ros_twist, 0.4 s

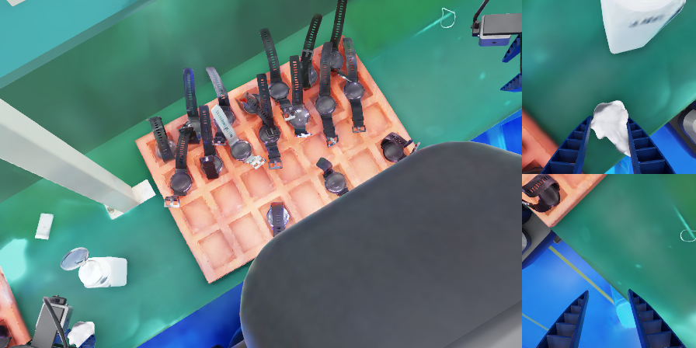R 200 -529 185, 0 0 -100, 76 -65 0, 51. L 206 375 40, 23 -20 -95, -64 -77 0, 42. Camera 129 26 897, 19 -12 -97, -52 -86 0

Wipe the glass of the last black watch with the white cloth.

right_twist: {linear: {x: 0.000, y: 0.000, z: 0.000}, angular: {x: 0.00, y: 0.00, z: 0.00}}
right_gripper: {position: 0.050}
left_twist: {linear: {x: 0.034, y: -0.009, z: -0.039}, angular: {x: 0.01, y: 0.00, z: 0.00}}
left_gripper: {position: 0.000}
